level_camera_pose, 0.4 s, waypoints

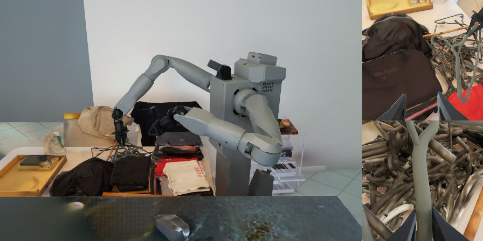R -376 860 1887, 21 83 -52, -89 -6 -45, 18. L -151 619 1524, -72 60 35, 38 -8 92, 34. Base. Head -6 64. Camera 963, 0 34 94, 100 0 0
R406715722521583448411494455018 L462655631428560535538492592034 B500500500 E500500

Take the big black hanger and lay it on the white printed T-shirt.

R407713722521583448411494455000 L460656634428562532534491594034 B500500501
